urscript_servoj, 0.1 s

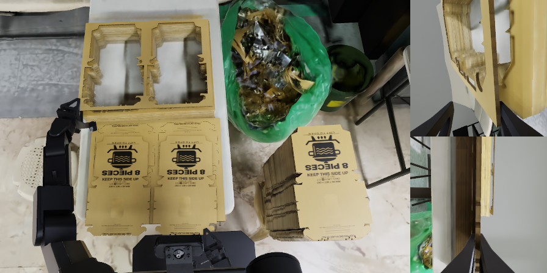R joints 35 3 18 -75 102 -48 3, 161 -58 28, 93 37 0, 0 0 100, 4. L joints 32 -30 -14 52 -66 -15 22, 626 395 134, 89 -21 -41, -40 9 -91, 49. Camera 80 -48 1324, 32 -2 -95, -4 -100 0
servoj([0.6087, 0.0515, 0.3066, -1.3142, 1.7741, -0.8414, 0.0545]) # right
rq_move(244) # right
servoj([0.5657, -0.5222, -0.2444, 0.9036, -1.1491, -0.2650, 0.3866]) # left
rq_move(131) # left

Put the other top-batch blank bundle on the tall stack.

servoj([0.6175, 0.0534, 0.3071, -1.3374, 1.7730, -0.8284, 0.0517]) # right
rq_move(255) # right
servoj([0.4316, -0.5842, -0.2061, 1.0645, -1.0972, -0.3048, 0.3585]) # left
rq_move(128) # left
